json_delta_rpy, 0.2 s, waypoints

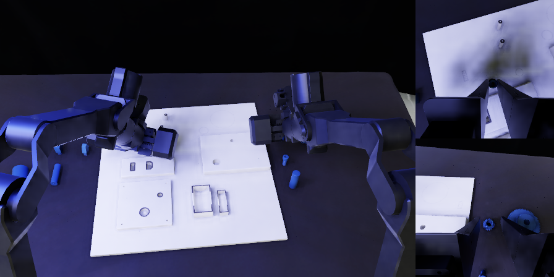R 479 -186 51, 69 9 -72, 13 -99 0, 31. L 437 140 41, 47 -13 -87, -25 -97 0, 10. Camera -120 -2 713, 65 -1 -76, -1 -100 0

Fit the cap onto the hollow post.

{"right": {"position": {"x": 0.1, "y": 0.0, "z": -0.1}}, "left": {"position": {"x": 0.0, "y": 0.0, "z": -4.7}, "rotation": {"roll": 0.1, "pitch": 0.1, "yaw": 0.0}, "grip": 0.05}}
